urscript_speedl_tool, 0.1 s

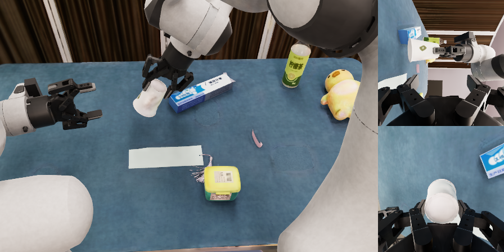R -73 602 648, -49 87 -9, 87 50 5, 55. L -219 569 567, 95 1 32, 0 -100 2, 85. Camera 747, 2 76 65, 100 -3 0

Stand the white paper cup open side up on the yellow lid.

speedl(in_tool([-0.021, -0.029, 0.000, 0.69, -0.13, -0.10]), a=5) # right
rq_move(90) # right
speedl(in_tool([0.001, 0.004, 0.000, 0.00, 0.00, 0.00]), a=5) # left
rq_move(1) # left
